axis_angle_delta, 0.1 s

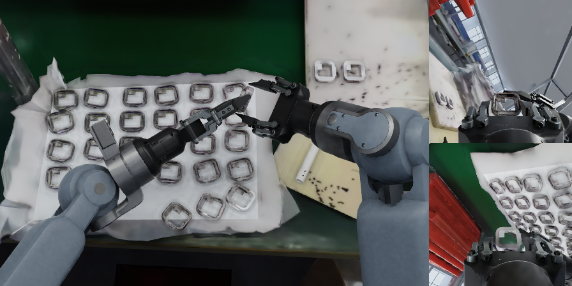R 692 -74 208, 54 62 -58, -84 37 -39, 51. L 695 -66 204, 54 -83 15, -47 -15 87, 49. Camera 228 -42 989, 44 2 -90, 5 -100 0

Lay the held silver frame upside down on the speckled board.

right position: 0.1 0.0 0.0; rotation: -0.26 -0.88 0.39 0.1; gripper: 2.9
left position: 0.0 0.0 -0.1; rotation: -0.52 0.81 0.27 0.1; gripper: 3.6
